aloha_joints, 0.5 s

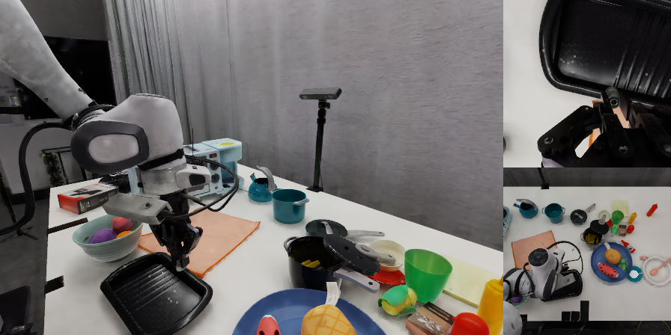R joints 28 12 -29 -139 9 151 -32, 494 -24 66, 1 -3 -100, -41 91 -3, 20. Camera 352 -493 408, 57 77 -29, 79 -61 -5
[0.491, 0.212, -0.512, -2.428, 0.150, 2.628, -0.558, 0.23]

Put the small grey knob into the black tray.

[0.471, 0.203, -0.474, -2.605, 0.272, 2.803, -0.679, 0.00]
